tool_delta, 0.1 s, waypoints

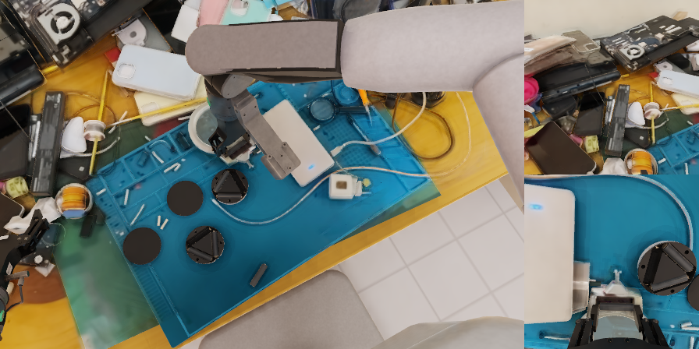R -49 775 325, -1 100 0, -78 -1 -63, 42. L -382 684 155, -18 58 79, 98 3 21, 70. Camera 810, 0 95 32, 100 0 0

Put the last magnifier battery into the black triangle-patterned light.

R500500496501500500497
